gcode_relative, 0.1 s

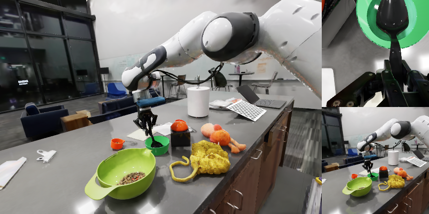R 687 14 61, -23 4 -97, 14 99 0, 21. Camera 106 410 382, 74 -62 -26, -66 -75 -6

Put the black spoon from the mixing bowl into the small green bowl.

G91 G1 X-0.7 Y-0.6 Z0.3 A-0.1 B-0.1 C0.2 S5.2
